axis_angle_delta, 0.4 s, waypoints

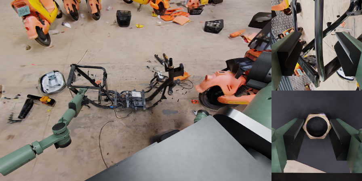R 203 -420 241, 1 0 -100, 94 33 0, 31. L 740 32 493, 82 -40 -40, -29 32 -90, 41. Base. Head -27 50. Camera 99 -29 1164, 58 -29 -76, -45 -89 0

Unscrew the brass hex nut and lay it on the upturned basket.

right position: 0.3 0.1 0.0; rotation: 0.23 -0.42 0.88 0.6; gripper: 4.3
left position: 0.1 0.0 0.1; rotation: 0.14 0.00 0.99 0.7; gripper: 4.2
base: 0.0 0.0 0.0
